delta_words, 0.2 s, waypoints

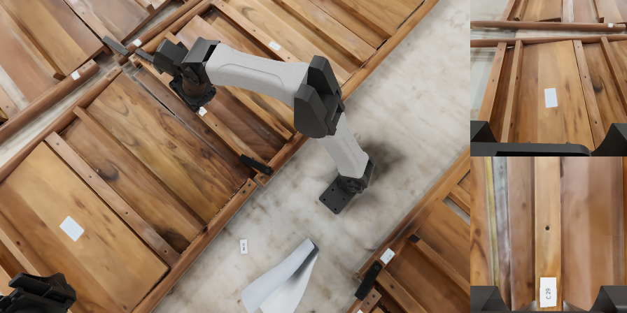R -103 684 353, -23 94 24, 71 -1 71, 33. L -345 519 -102, -56 62 55, 70 0 72, 44. Camera 753, 0 96 28, 100 1 0

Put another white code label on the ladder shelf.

R right 50 up 57 near 4 tipaway 6 ccw 1 tipleft 7 open 1 L right 72 down 25 away 3 tipnear 3 cw 2 tipright 3 close 3
